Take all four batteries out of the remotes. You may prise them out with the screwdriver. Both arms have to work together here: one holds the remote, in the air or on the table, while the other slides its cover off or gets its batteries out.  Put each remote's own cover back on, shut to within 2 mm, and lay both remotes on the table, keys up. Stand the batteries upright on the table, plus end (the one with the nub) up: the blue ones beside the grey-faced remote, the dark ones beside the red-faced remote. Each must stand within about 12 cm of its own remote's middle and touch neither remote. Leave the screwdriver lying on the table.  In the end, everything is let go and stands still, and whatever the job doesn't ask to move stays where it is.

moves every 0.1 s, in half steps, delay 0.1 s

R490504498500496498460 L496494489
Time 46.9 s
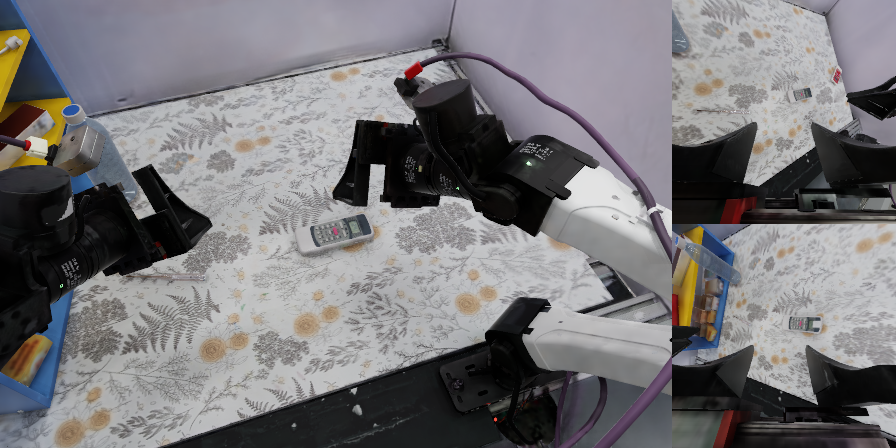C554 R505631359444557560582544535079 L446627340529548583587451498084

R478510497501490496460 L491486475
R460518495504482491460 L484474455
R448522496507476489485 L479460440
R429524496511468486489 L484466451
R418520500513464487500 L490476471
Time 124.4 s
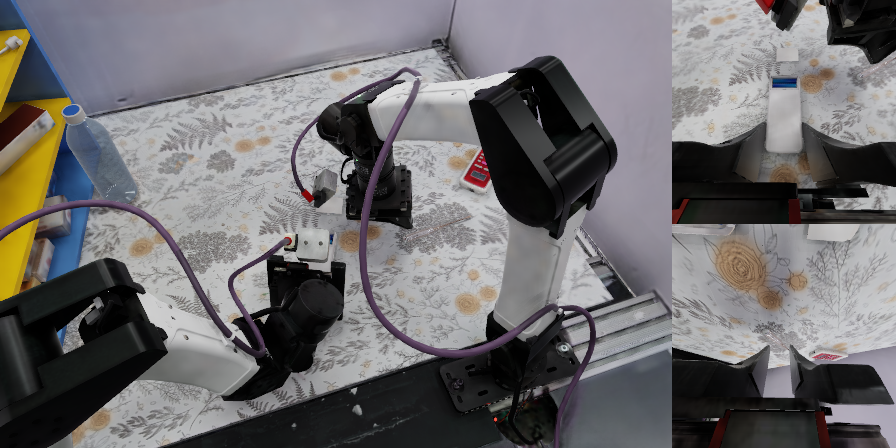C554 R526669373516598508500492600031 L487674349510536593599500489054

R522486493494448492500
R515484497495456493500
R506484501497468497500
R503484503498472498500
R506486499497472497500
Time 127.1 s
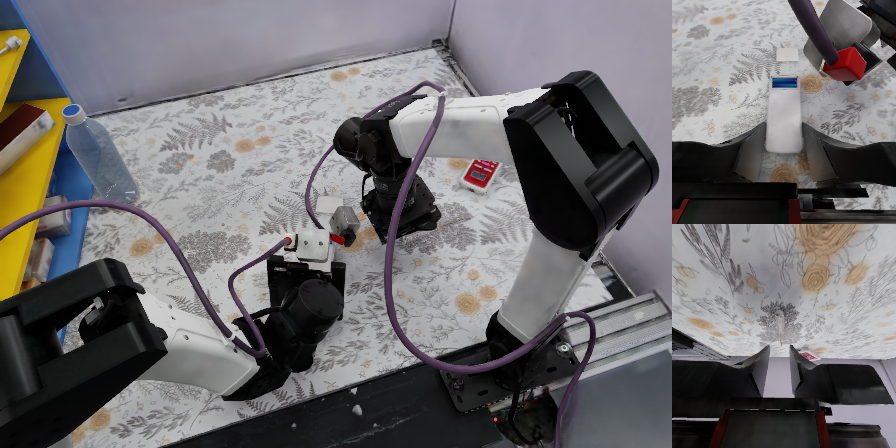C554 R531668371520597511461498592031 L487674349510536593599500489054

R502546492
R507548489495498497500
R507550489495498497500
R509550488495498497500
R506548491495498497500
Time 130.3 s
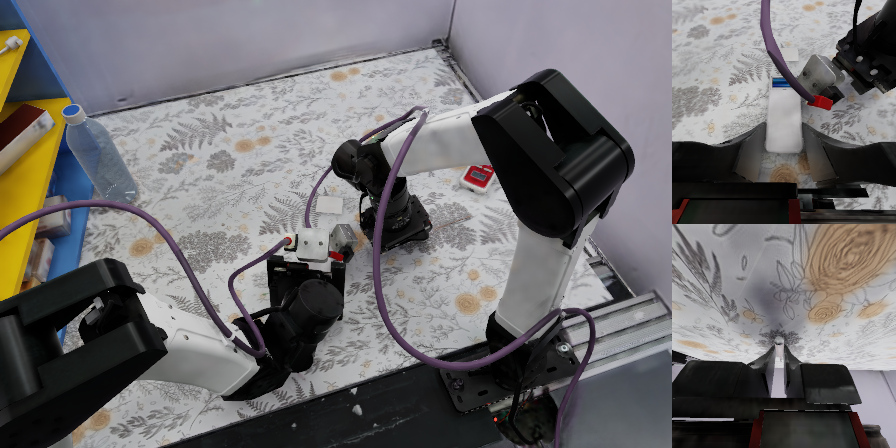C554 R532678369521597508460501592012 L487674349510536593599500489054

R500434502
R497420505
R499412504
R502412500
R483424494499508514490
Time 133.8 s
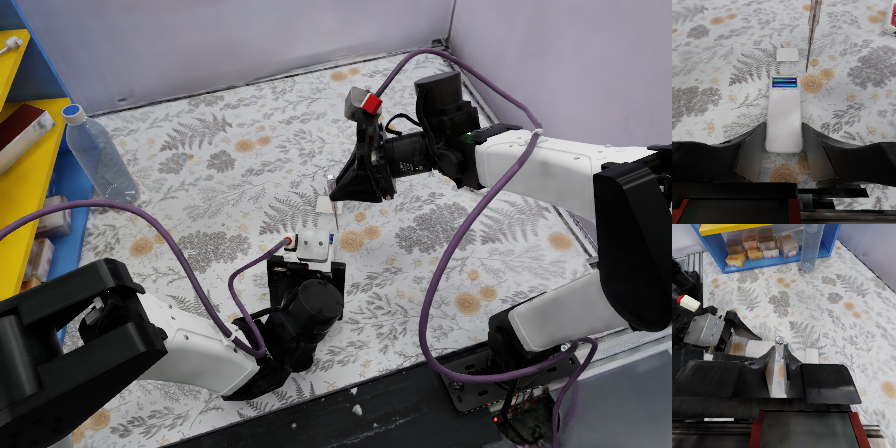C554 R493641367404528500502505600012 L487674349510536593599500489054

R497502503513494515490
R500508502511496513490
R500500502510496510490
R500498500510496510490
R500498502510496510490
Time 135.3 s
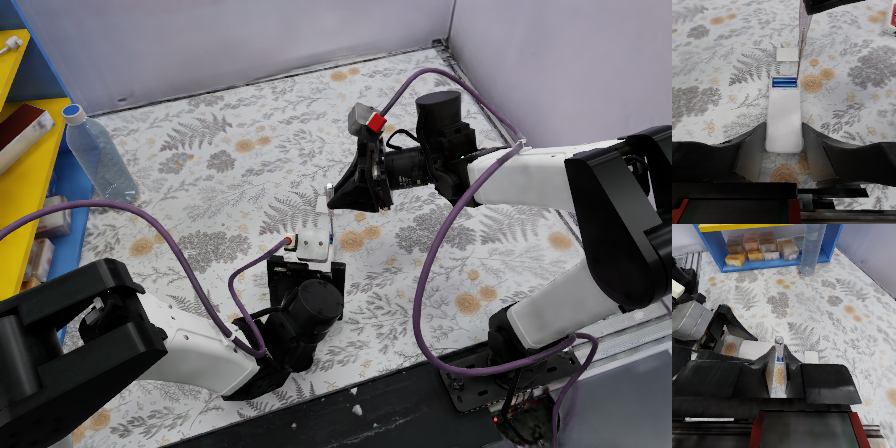C554 R493647367403524500500502600012 L487674349510536593599500489054

R500490500505498505490
R498494500
R500496500
hold
hold
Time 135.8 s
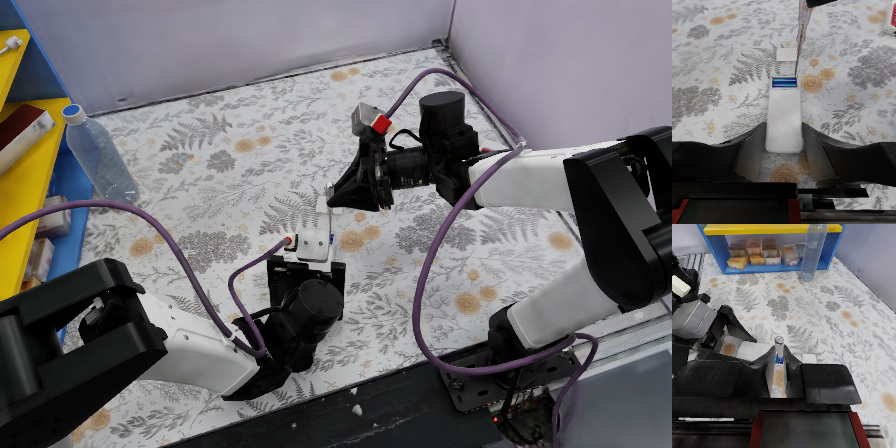C554 R492646367402522499499499600012 L487674349510536593599500489054

hold
R502506500
R502512500
R502518500
R502522500500502500490
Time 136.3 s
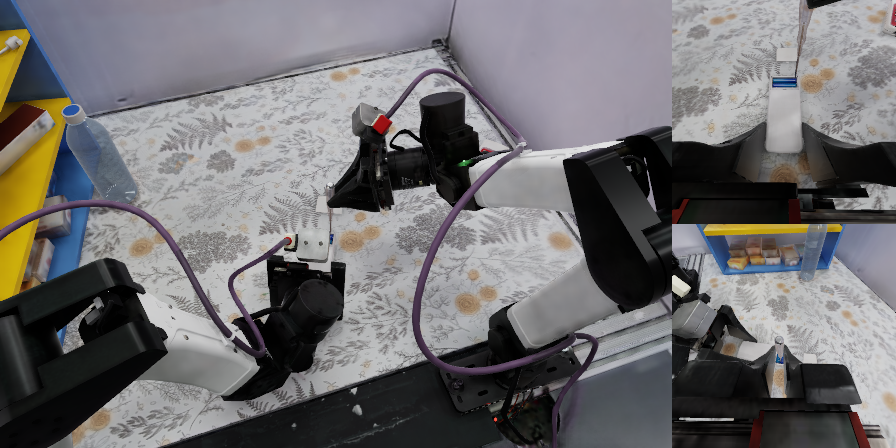C554 R493646367402522499499499600012 L487674349510536593599500489054

R500518502
R499514504
R503508505
R505508503
R510510502
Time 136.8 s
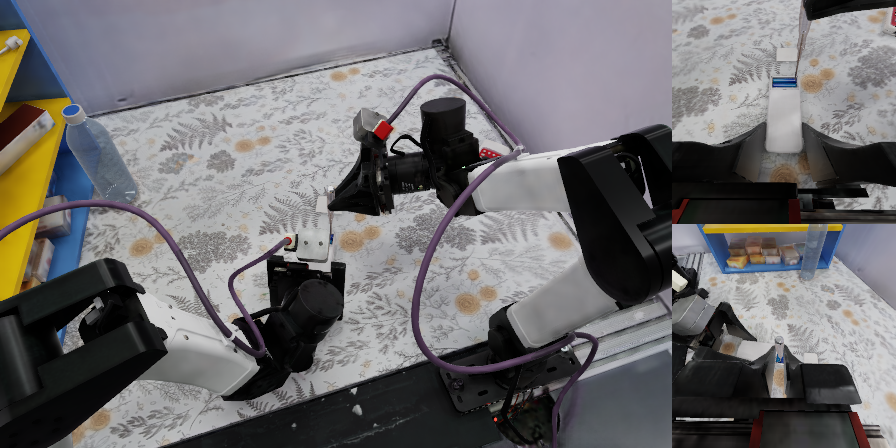C554 R493648367402521500500499600012 L487674349510536593599500489054

R510510500
R509510498
R507510497
R503508497
R503508497
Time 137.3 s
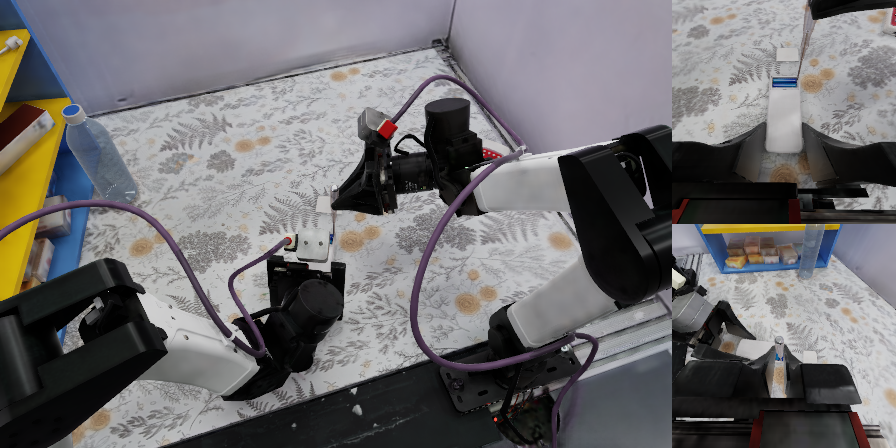C554 R494648368402521500500499600012 L487674349510536593599500489054

R503508497
R503508497
R503508497
R503508497
R502508498
R502506498
R502506498
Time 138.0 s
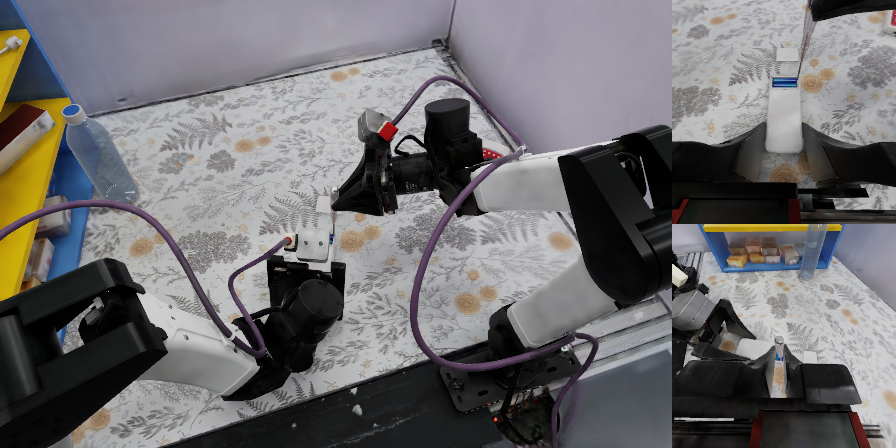C554 R494648367402521499499498600012 L487674349510536593599500489054

R502506500
R502506500
R502506500
R502506500
R502506500
R502504500
R502504500
R502504500
hold
R500508502
R500514502
R500514500
R498516502
R497522503
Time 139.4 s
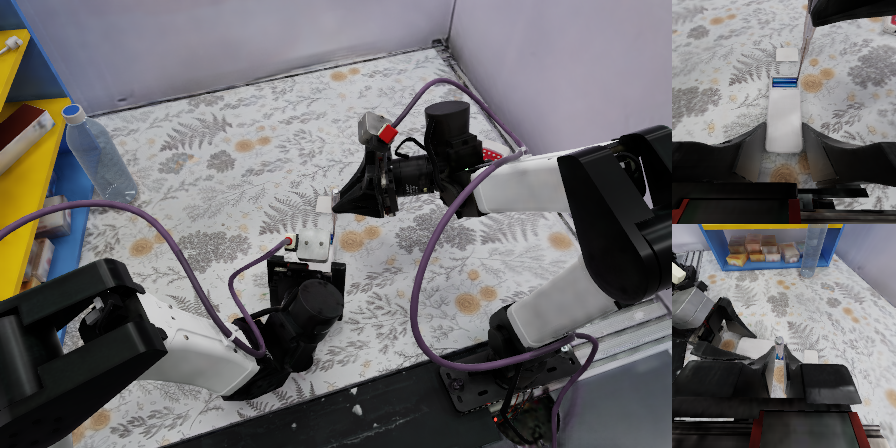C554 R494649367402521500499498600012 L487674349510536593599500489054

R495520503
R496520501
R496518501
R496516501
R496516501
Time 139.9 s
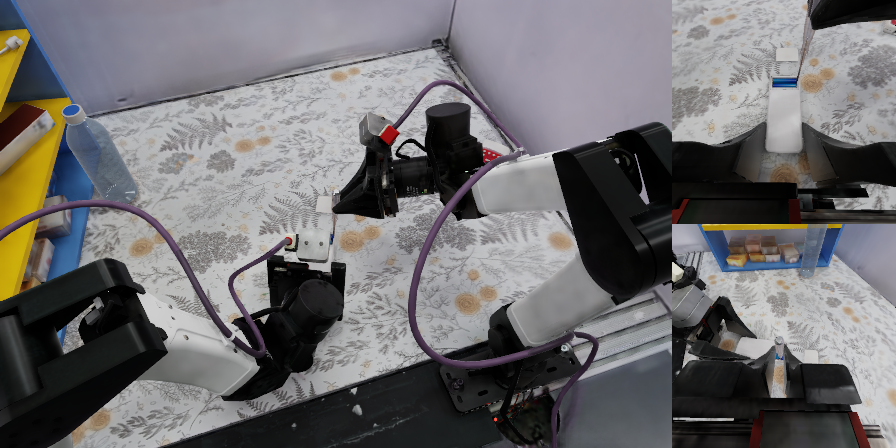C554 R495650367402520500500499600012 L487674349510536593599500489054

R496516501
R496514499
R496512499
R496512499
R496512499
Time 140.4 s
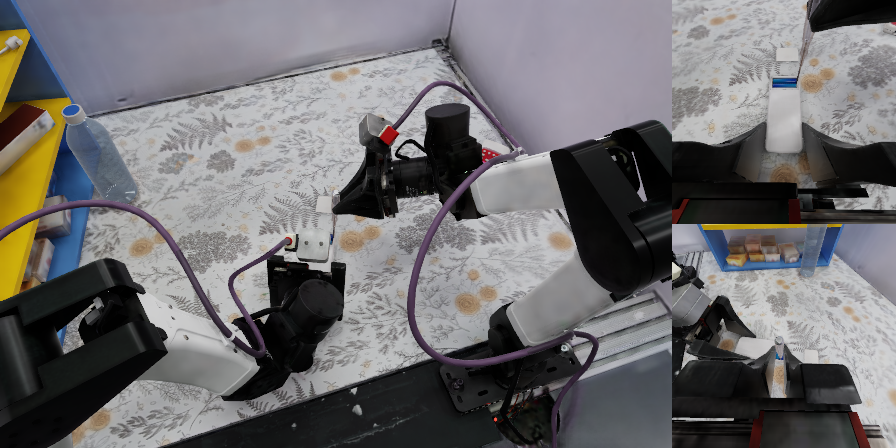C554 R494650367402520500500499600012 L487674349510536593599500489054

R496510499
R496510499
R496510499
R496510499
R498508500
R498508500
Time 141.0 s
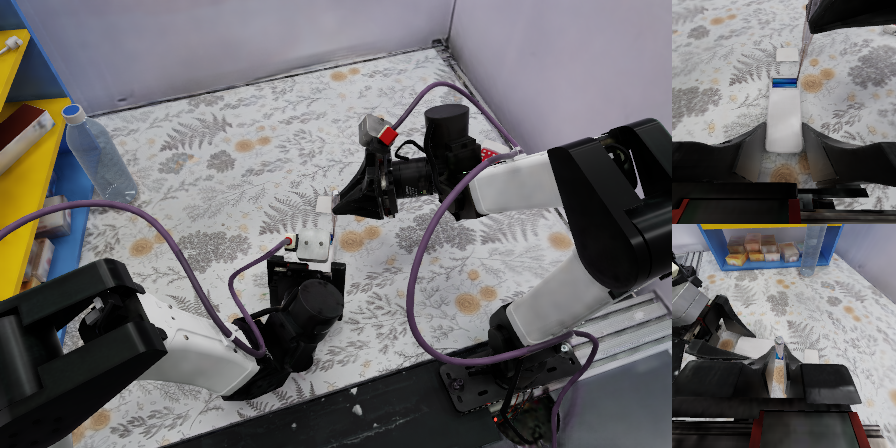C554 R494651368402520500500500600012 L487674349510536593599500489054

R498508500
R497506497
R498506500
R498506500
R500506500
R500506500
R500506500
R500506500
R498506500
R509508498501502504490
R519510498502502511490
R525510498501500515490
R527510498498500516490
R522506501497502512490
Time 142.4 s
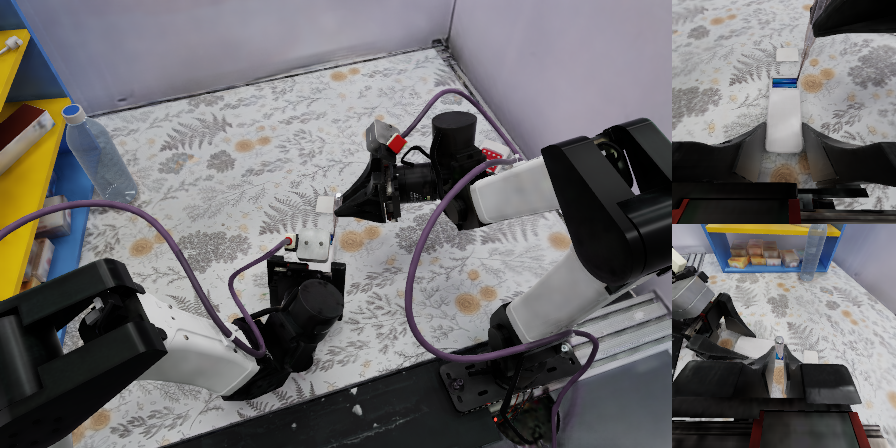C554 R496651367401514499498495600012 L487674349510536593599501489054

R525508499496504509490
R526512502494504507490
R524512501492504506490
R526514504490506506490
R526514504488506506490
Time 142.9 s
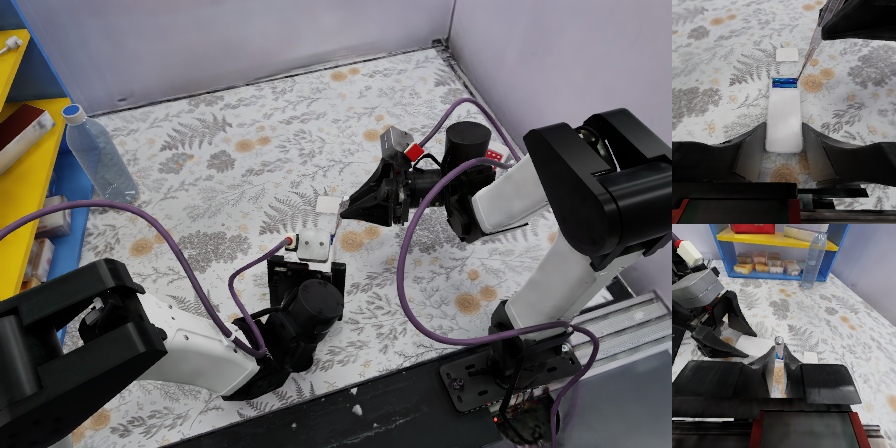C554 R498651366400506497497492600012 L487674349510536593599501489054

R528514504488506506490
R528514504488506506490
R523514505487508503490
R519512504487506501490
R515512506486506499490
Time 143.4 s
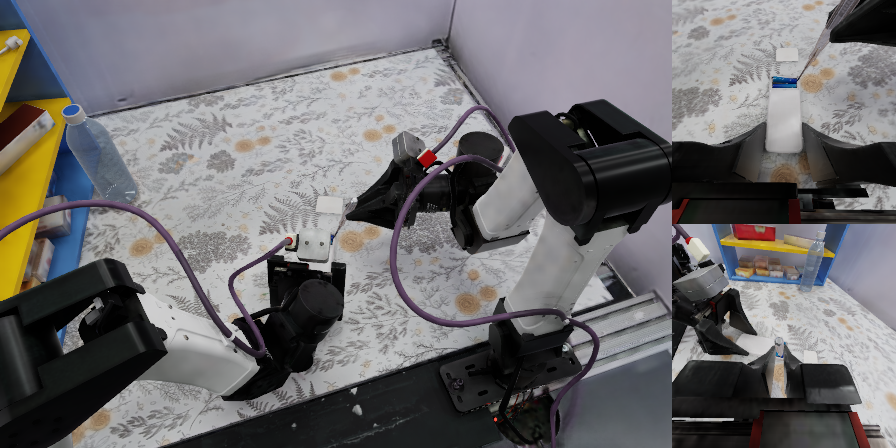C554 R500652365400503498497490599012 L487674349510536593599501489054

R513512505486506499490
R513512505486506499490
R513512505486506499490
R513510505486504499490
R513510505486504499490
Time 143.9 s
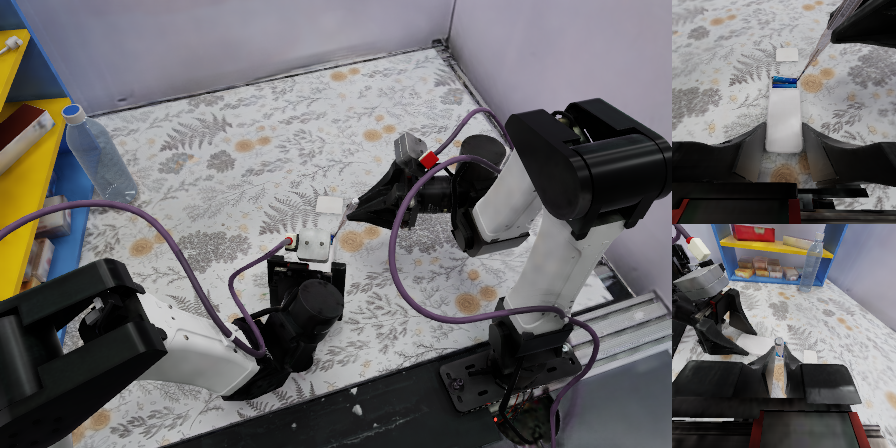C554 R500652365400502498498490599012 L487674349510536593599501489054

R513510507486504497490
R513510505486504497490
R513512505486504497490
R513512505486504497490
R513510505486504497490
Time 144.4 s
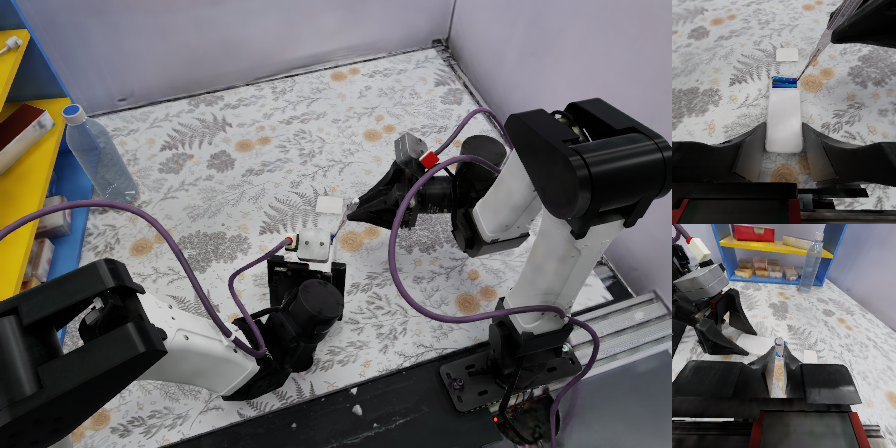C554 R500652365400502498498490600012 L487674349510536593599501489054

R519494504486504497490
R526478504486504497490
R530462503486504497490
R531448501490502500490
R521456499
R513464499
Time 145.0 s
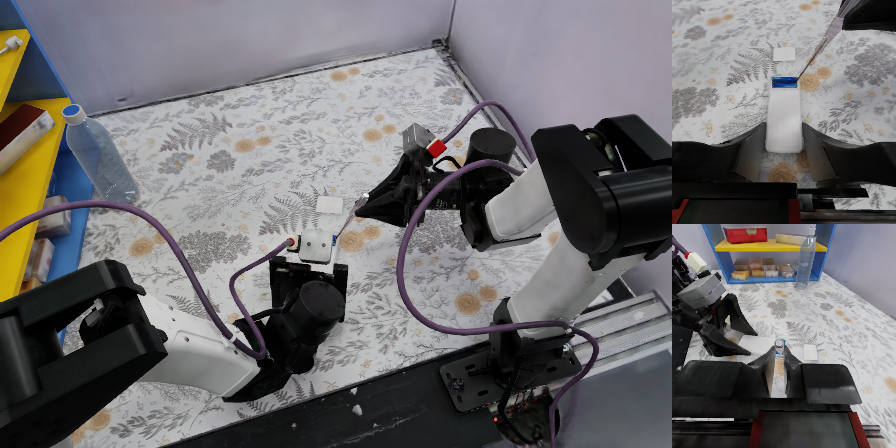C554 R504649366400505504504499600012 L488674348511536593599500488054

R506472499503492503490
R502468498507490504490
R502466500511490505490
R502462500513490505490
R502462502516490504490
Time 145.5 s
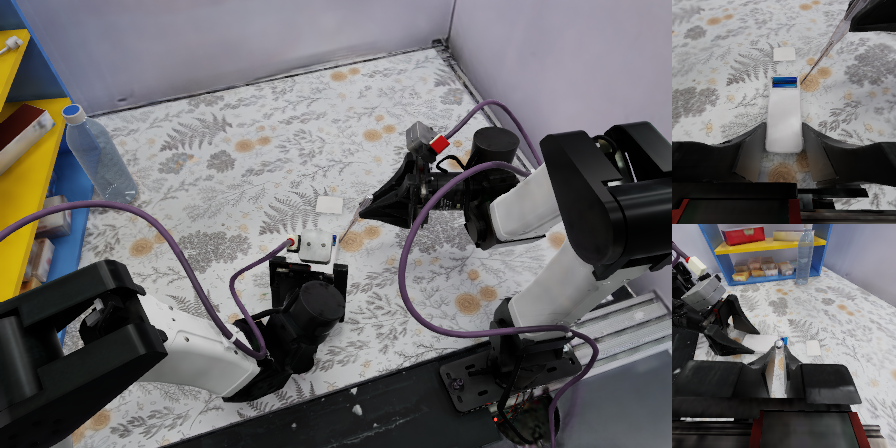C554 R505650365400505504504505600012 L488674348511536593599500488054

R499464506516492504490
R499474506512494503490
R499494504
hold
R499504504
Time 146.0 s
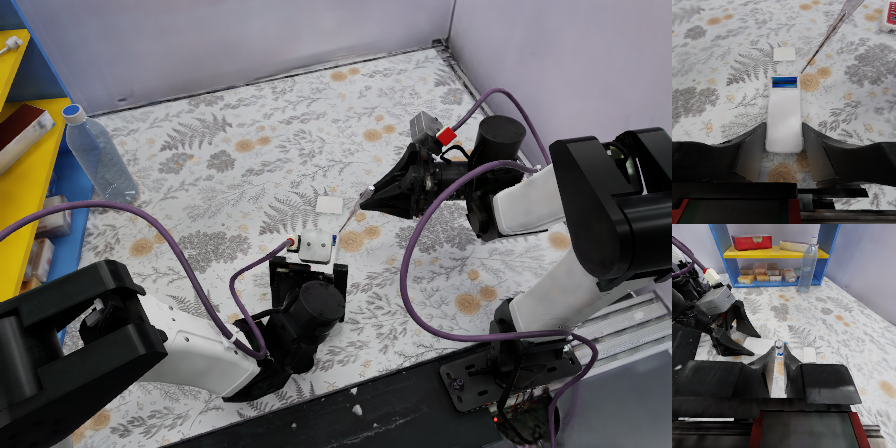C554 R505645366400503499499498600012 L488674348511536593599500488054

R499504504
R499504504
R499502504
hold
hold
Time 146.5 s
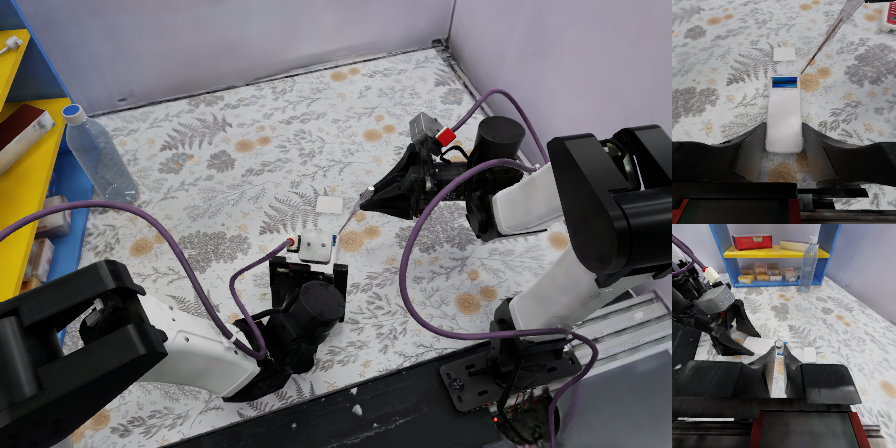C554 R505645366400503499499498600012 L488674348511536593599500488054

hold
R498500502501502496490
R496498501500502492490
R494498501501502488490
R490498498499502487490
R489510493495502485490
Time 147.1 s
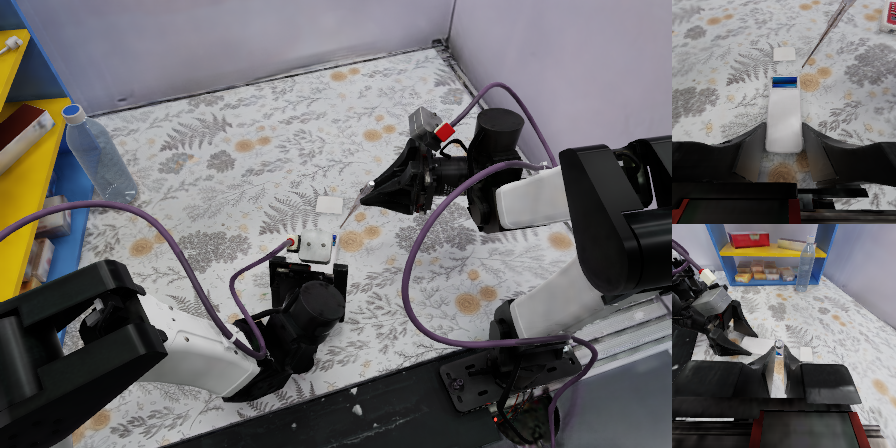C554 R505642368400506502501494600012 L488674348511536593599500488054

R490520490489502483490
R488516489490502479490
R488510489493502478490
R486508489494502474490
R486510489493504470490
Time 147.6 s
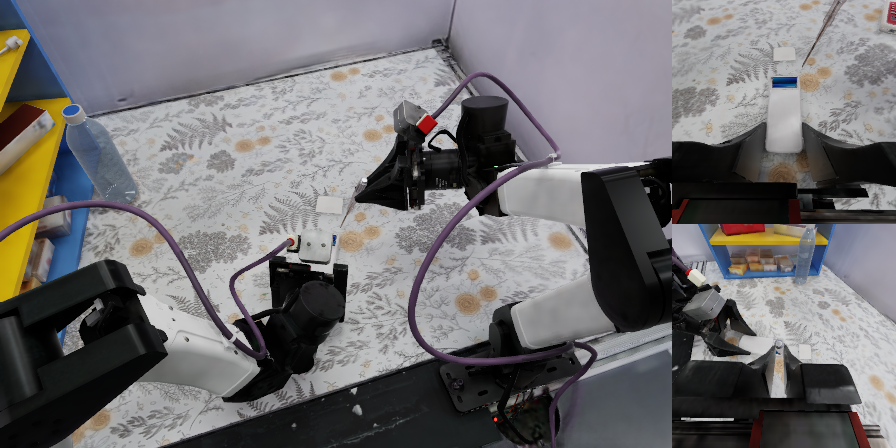C554 R503643368402517503503497600012 L488674348511536593599500488054

R484512488492504463490
R482512488491506459490
R482510488490506453490
R482512488490508446490
R484512488491510442490
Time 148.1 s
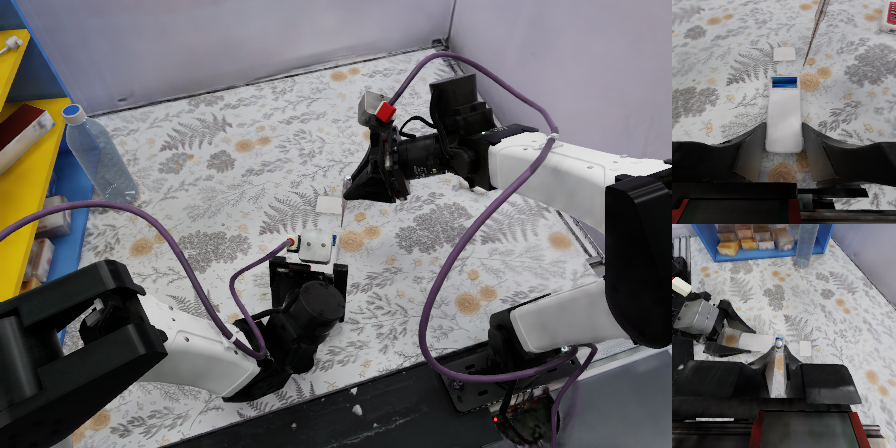C554 R497641368408539505504498600012 L488674348511536593599500488054

R488518489489510440490
R494528490488512438490
R500532492486514435490
R506530491488514436490
R510526492490514436490
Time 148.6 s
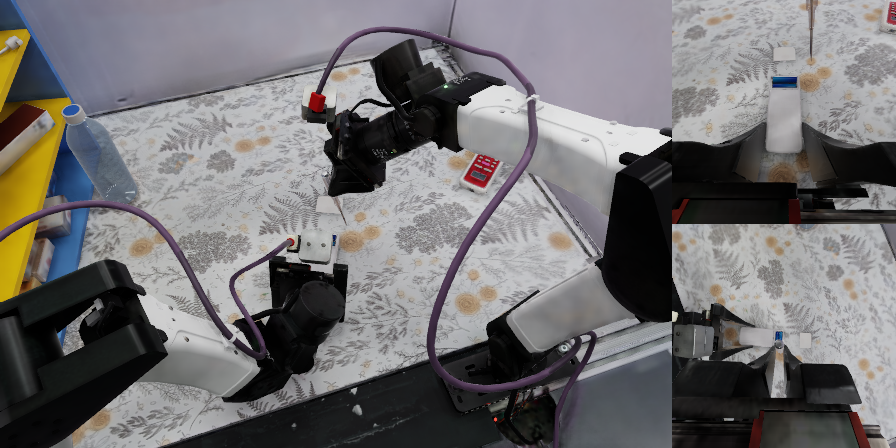C554 R492641368426567507507498600012 L488674348511536593599500488054

R518528492488514438490
R522530493486516437490
R540542495483518439490
R555550494483520439490
R571560494483520439490
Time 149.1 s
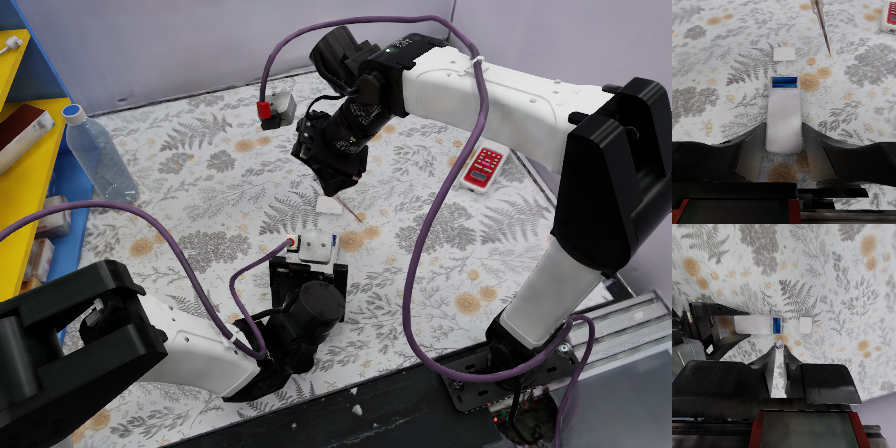C554 R494646370457590506514500599012 L488674348511536593599500488054

R577560495483520441490
R577558497483518441490
R578556499485518441490
R580552502485518441490
R582550502487518442490
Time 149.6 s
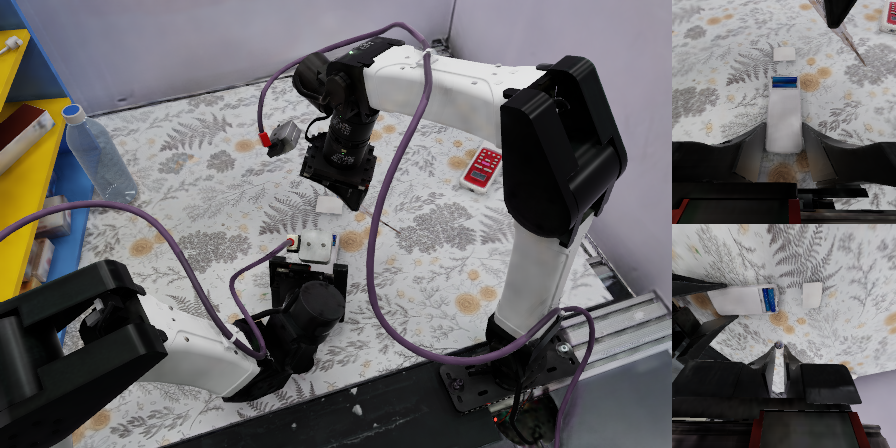C554 R503657371485599501522502598012 L488674348511536593599500488054

R582546500485518441490
R582544500485518439490
R568548497488516452490
R557548494492512465490
R545542492495510476490
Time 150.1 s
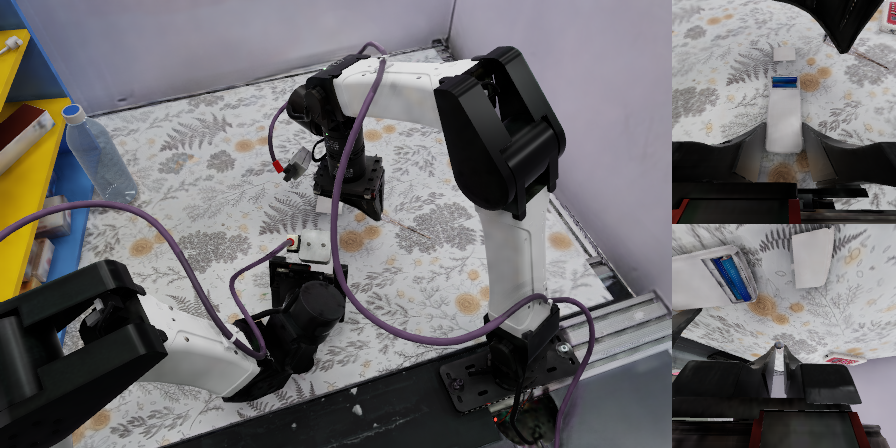C554 R512667373513599495530501596012 L488674348511536593599500488054

R538540488496508483490
R534542485493506484490
R530536484493506484490
R528532486495504487490
R526528485494504488490
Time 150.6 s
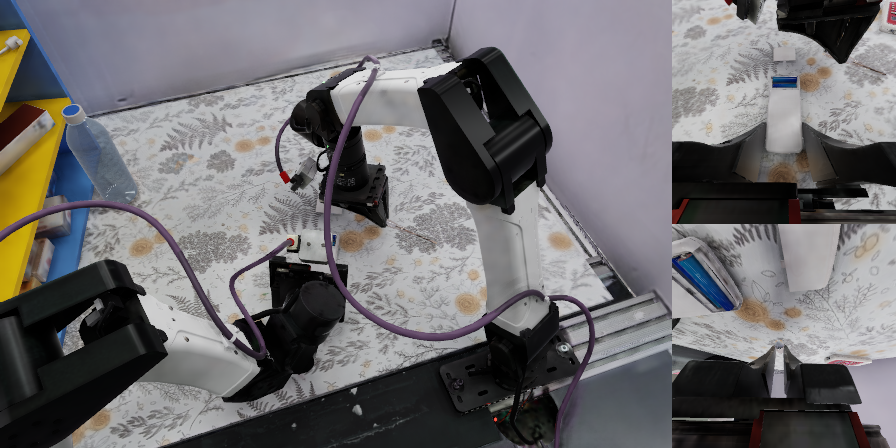C554 R514672374517598494531500595012 L488674348511536593599500488054

R526530483494504490490
R524530483494504490490
R524532483494504490490
R522528483494504490490
R520528482494504492490
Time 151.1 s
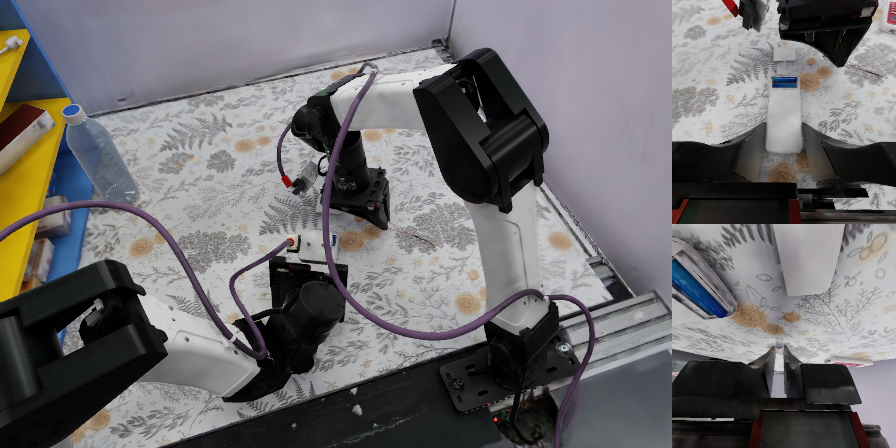C554 R515674374518598495531499595012 L488674348511536593599500488054

R518524484494504492490
R518524484494504492490
R516522483493504494490
R516522483493504494490
R514518485495504495490
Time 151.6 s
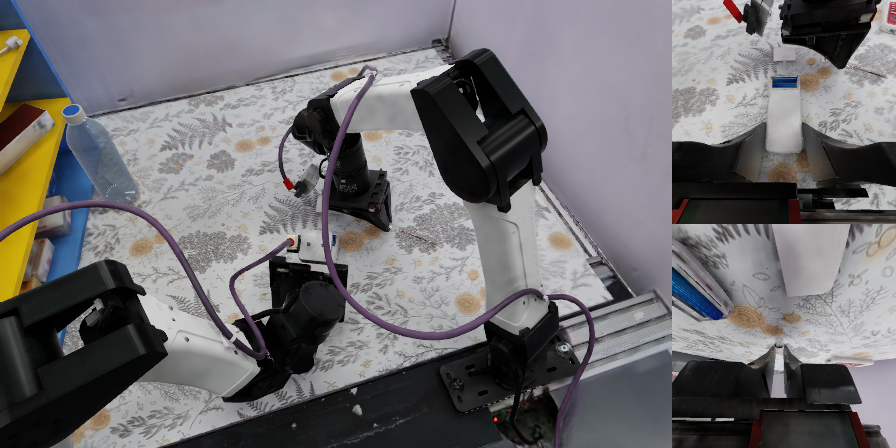C554 R517676373521598494531499595012 L488674348511536593599500488054

R509512490497504497490
R503504495
hold
hold
hold
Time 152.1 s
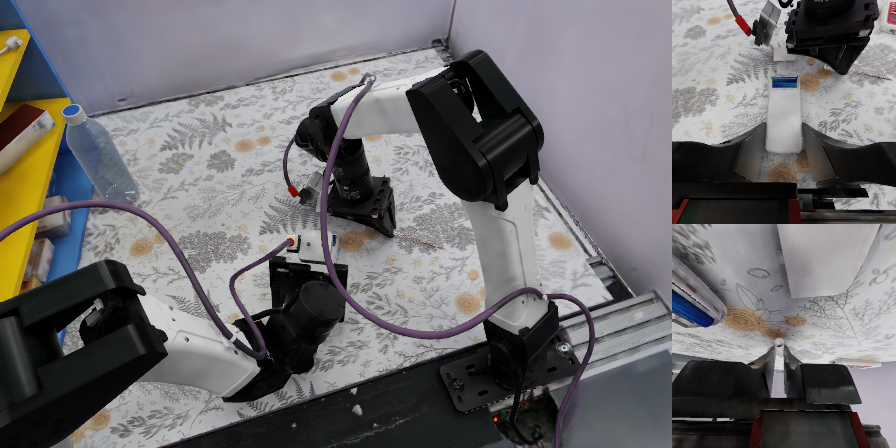C554 R518678372522597493533500594012 L488674348511536593599500488054

R498498498500500502535
R498498500500500502535
R498496498500500500532
R500492498
R502492498
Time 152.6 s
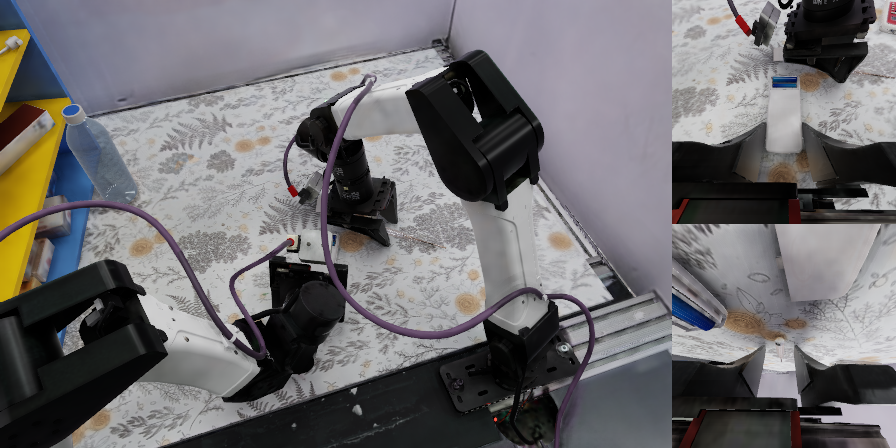C554 R518678372521598493533500594046 L488674348511536593599500488054

R502494498
R500494498
R500494498
R500494498
R500494498
R500494500
R498496502
R497496503
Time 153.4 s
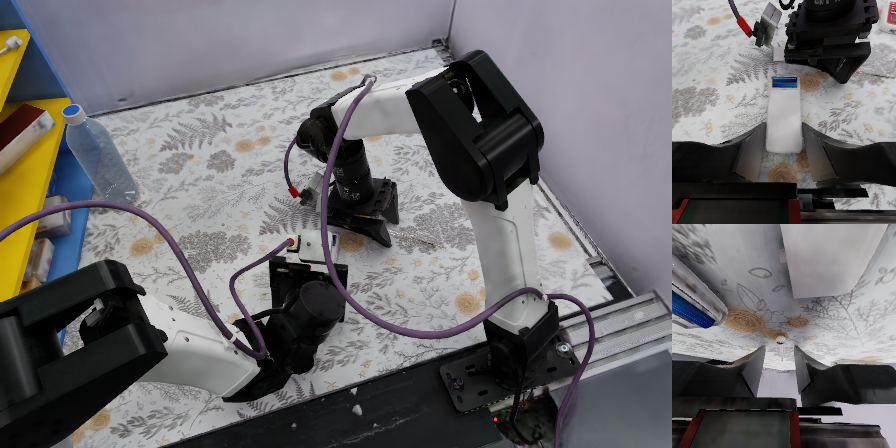C554 R518678371522597491534501594046 L488674348511536593599500488054

R497496503
R497496503
R497496505
R495496505
R497498503
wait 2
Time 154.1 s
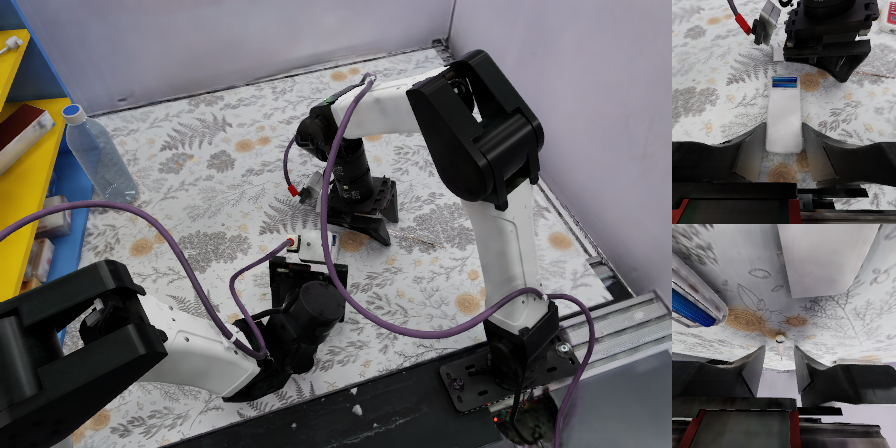C554 R518677372522597492534500594046 L488674348511536593599500488054

hold
R500492500
R500484500
R500470500
R500456502
R496442501
R494434499
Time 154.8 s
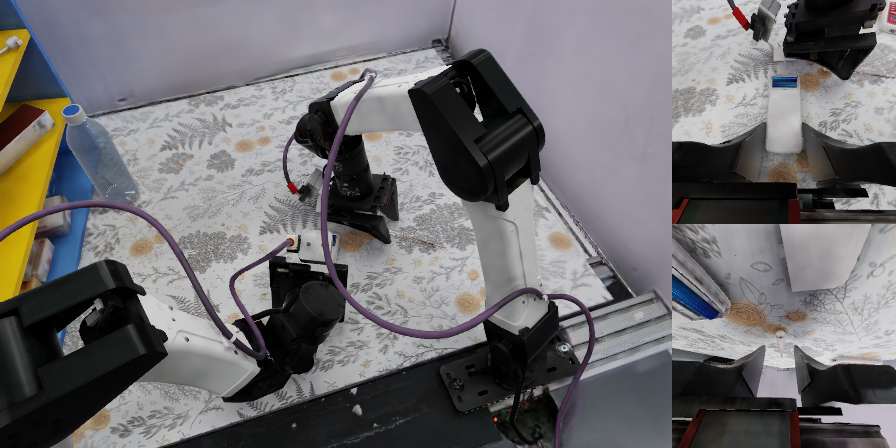C554 R518674372522597492534500594046 L488674348511536593599500488054

R467442492499490504500
R443454487499482504500
R438468484499480504500
R429486480497476505473
R431502480495478503473
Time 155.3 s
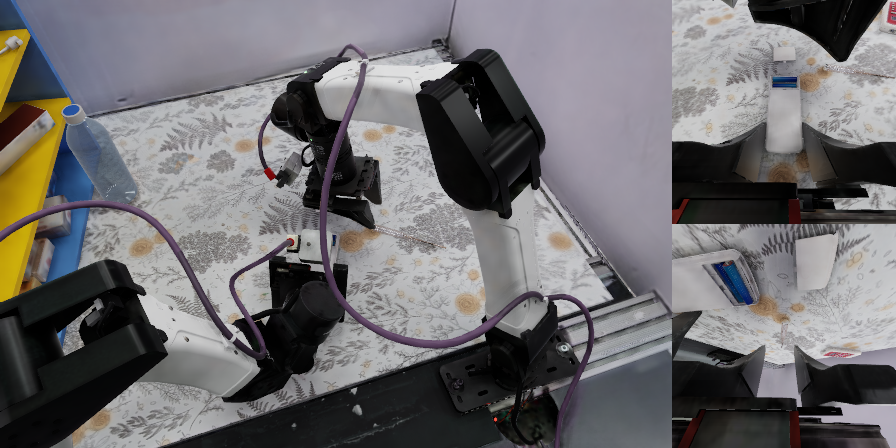C554 R507664371518598498524498597040 L488674348511536593599500488054

R430514484493478503480
R447518488494484501500
R456518488492484500500
R463516490494486501500
R463514493493486503500
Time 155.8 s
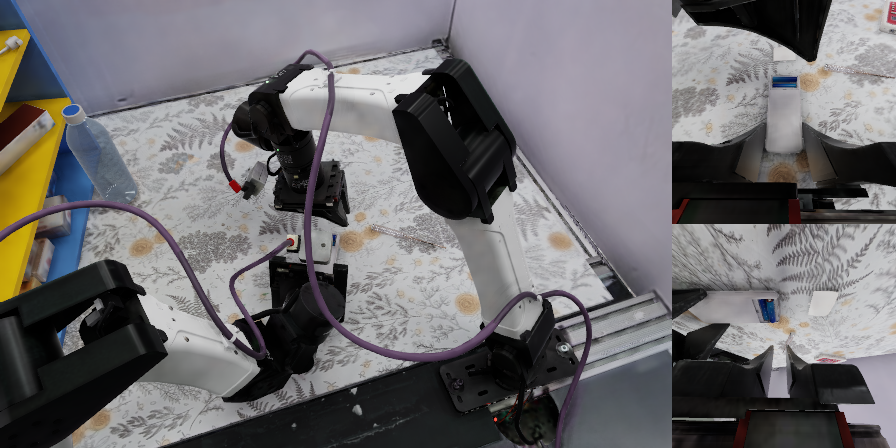C554 R496664370516599500514498599020 L488674348511536593599500488054

R465516492494488501500
R471516491494488501500
R473518492494490501500
R479518493494490501500
R479516495494492501500
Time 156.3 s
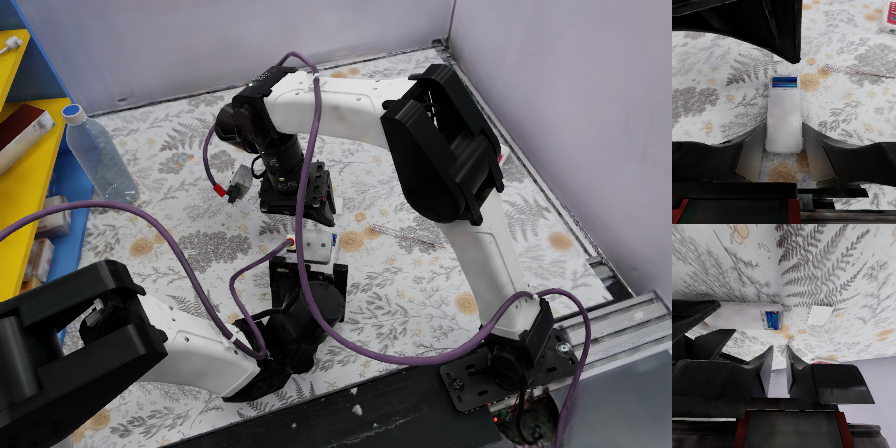C554 R491664369515599501509497600020 L488674348511536593599500488054

R479516495494490501500
R481516496494492499500
R485518494494492499500
R491518494494494499500
R495518495494496499500
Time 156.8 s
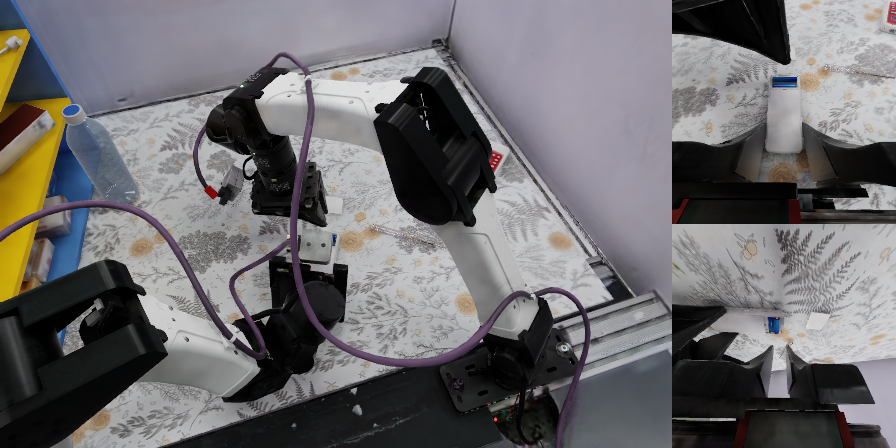C554 R488664369514599502506497600020 L488674348511536593599500488054

R497516495494496499500
R497516495494496499500
R497516495494496499500
R498516498494498499500
R498512498
R498506500
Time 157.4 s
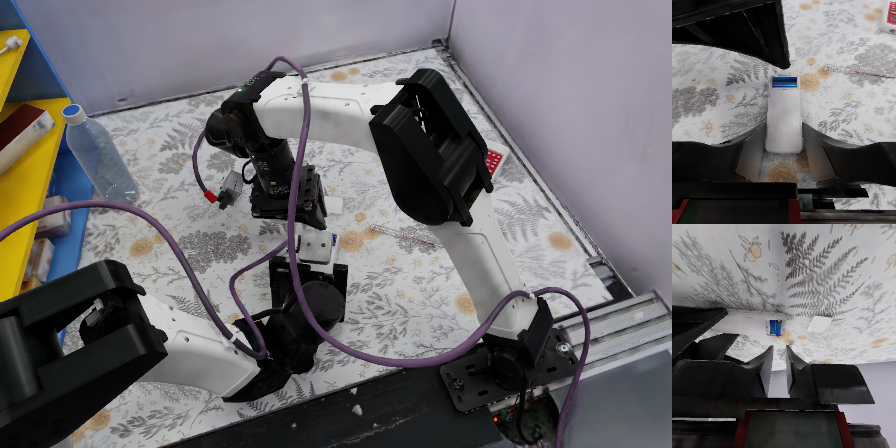C554 R488666368515599500505500600020 L488674348511536593599500488054

hold
hold
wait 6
R500510498500506500500
R500520498500514502500
R500528498500512502500
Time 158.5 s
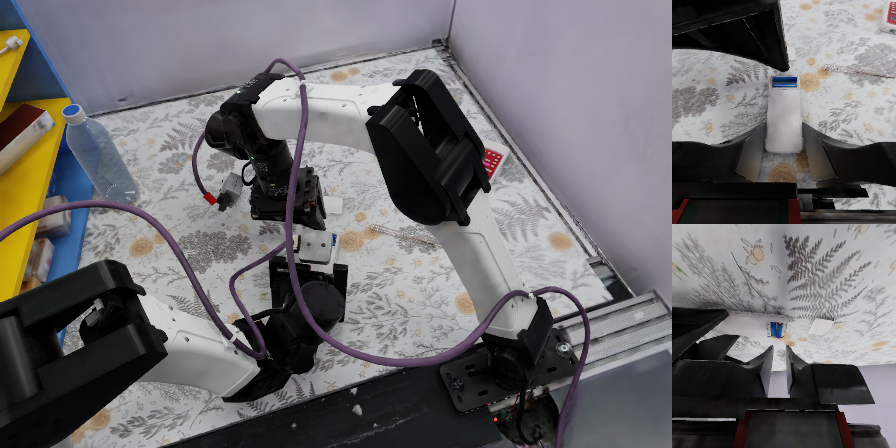C554 R488666368514599499505500600020 L488674348511536593599500488054

R499534496500512502500
R503538495500508500500
R508536494498508498500
R510536494499506496500
R507536495499506496500
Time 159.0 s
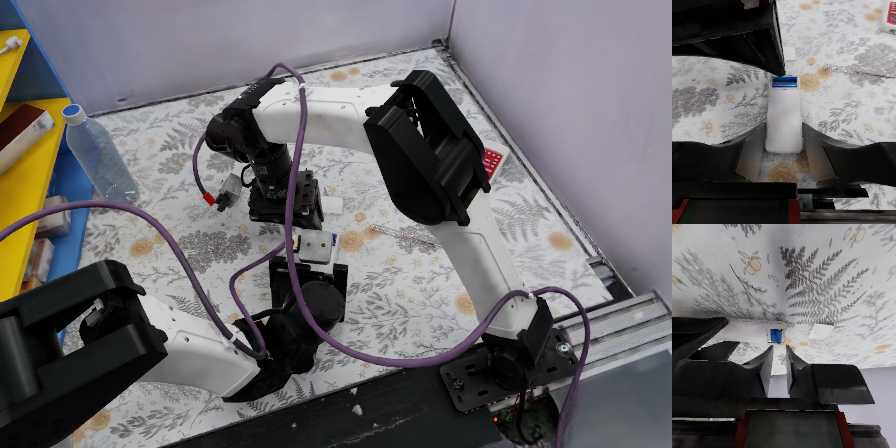C554 R486669369512599500507499600020 L488674348511536593599500488054

R510538494499506496500
R510538492497506495500
R510532492498506498500
R510524494498506498500
R510520494498506498500
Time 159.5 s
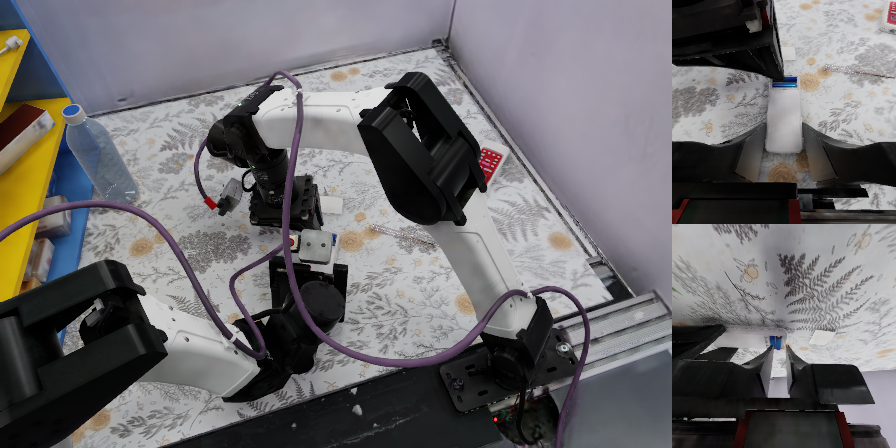C554 R486672369512599500507499600020 L488674348511536593599500488054

R510516494498504498500
R510516494498504498500
R510514494
R507508495
R502504498
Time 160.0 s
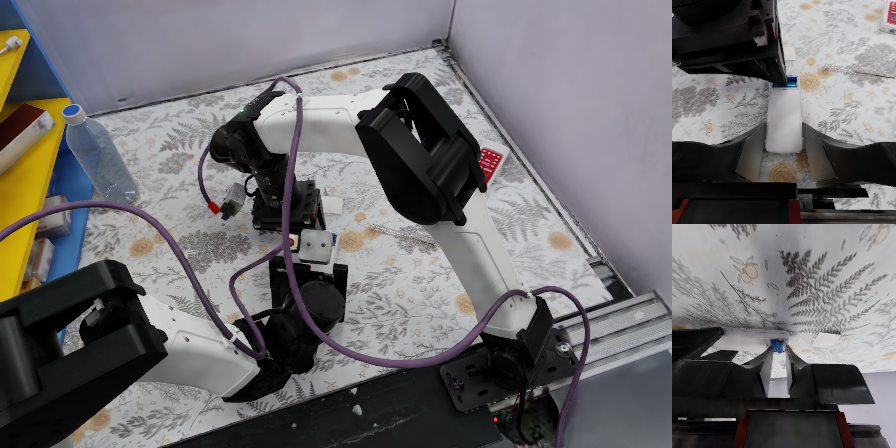C554 R488674368513599499509500600020 L488674348511536593599500488054

hold
hold
hold
R502498500500500500481
R502498500500500498481
